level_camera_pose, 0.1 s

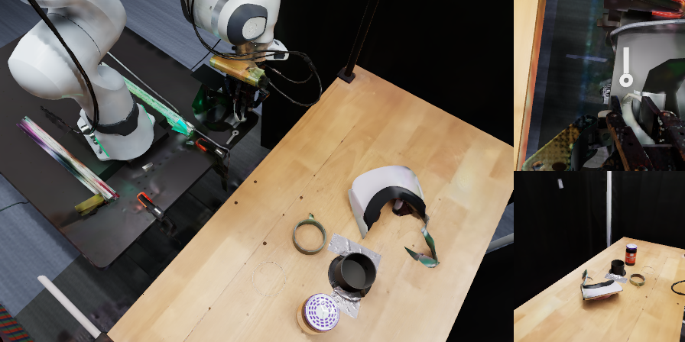R -32 745 596, -16 94 -30, -86 2 52, 26. Camera 807, 1 88 47, 100 -1 0
R492686399484594470414502552026

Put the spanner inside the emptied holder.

R489687399482594470414500551026
